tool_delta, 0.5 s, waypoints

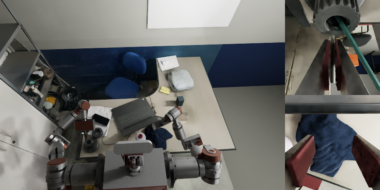R 148 1250 554, -12 96 23, 90 1 43, 43. L -456 1284 456, 4 72 -69, 100 0 5, 4. Camera 1428, 1 82 57, 100 -1 0

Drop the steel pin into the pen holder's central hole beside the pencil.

R500500500500500500499 L510506515500501500496
